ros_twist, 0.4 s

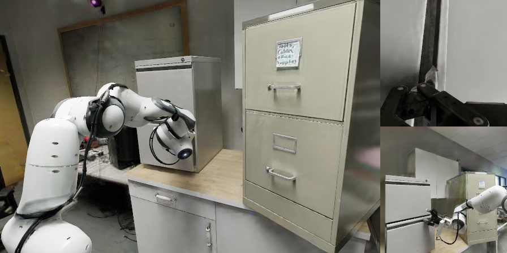R 760 196 374, 63 69 34, -44 -4 90, 89. Camera -171 -562 602, 80 54 -24, 55 -83 -6

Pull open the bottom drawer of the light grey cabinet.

twist: {linear: {x: -0.123, y: -0.013, z: -0.004}, angular: {x: 0.00, y: 0.00, z: 0.00}}
gripper: {position: 0.088}
